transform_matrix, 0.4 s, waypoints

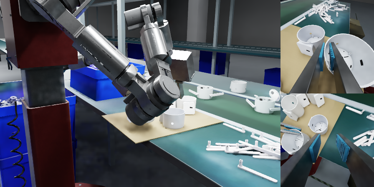R 379 -259 164, 44 24 -87, 42 -91 -4, 32. L 369 -124 88, 23 -79 -56, -94 -32 6, 9. Camera -183 -924 389, 51 82 -25, 85 -53 0
right matrix: 0.795 0.417 0.441 0.379 0.345 -0.908 0.236 -0.259 0.499 -0.035 -0.866 0.164; gripper: 0.032
left matrix: 0.231 -0.944 0.234 0.369 -0.517 -0.323 -0.793 -0.124 0.824 0.062 -0.563 0.088; gripper: 0.009

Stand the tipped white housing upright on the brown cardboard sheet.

right matrix: 0.795 0.416 0.441 0.379 0.345 -0.908 0.236 -0.258 0.499 -0.036 -0.866 0.164
left matrix: 0.238 -0.942 0.237 0.370 -0.532 -0.330 -0.779 -0.125 0.812 0.059 -0.580 0.073; gripper: 0.000
